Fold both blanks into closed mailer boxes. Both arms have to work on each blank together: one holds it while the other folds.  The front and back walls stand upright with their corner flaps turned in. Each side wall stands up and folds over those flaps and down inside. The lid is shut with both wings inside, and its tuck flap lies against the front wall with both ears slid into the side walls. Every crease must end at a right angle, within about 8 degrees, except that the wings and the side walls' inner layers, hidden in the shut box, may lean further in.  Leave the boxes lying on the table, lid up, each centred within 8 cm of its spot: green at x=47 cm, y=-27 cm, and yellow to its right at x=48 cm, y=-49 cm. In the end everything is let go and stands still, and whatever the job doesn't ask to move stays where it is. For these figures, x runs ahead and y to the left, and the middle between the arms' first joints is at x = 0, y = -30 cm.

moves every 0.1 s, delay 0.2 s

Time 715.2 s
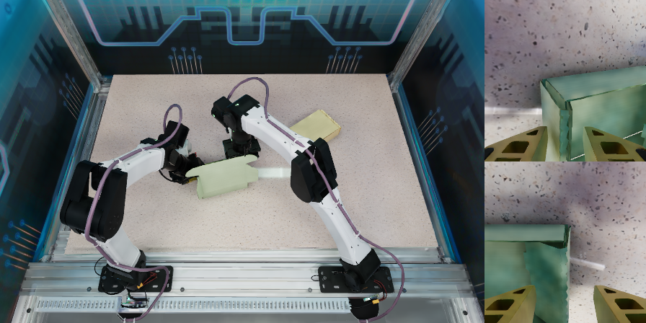C561 R500725376498600498597502526040 L466733367538590519587458527025

R497523498499501499490
R498523498499501499493
R499521498499501499490
R499516500499501499492
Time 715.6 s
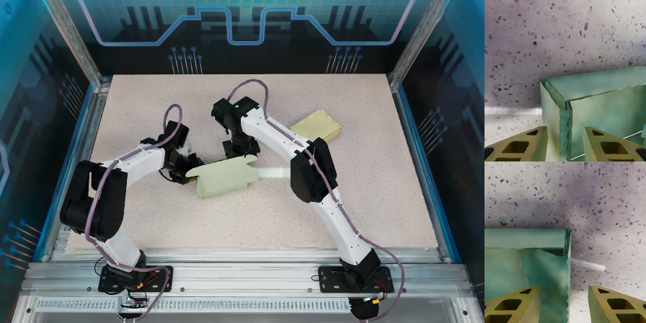C561 R500729376499600498597502526029 L466733367538590519587458527025

R500512500499501499490
R501511500499501499491
R501511499499501499491
R502511499499501499493
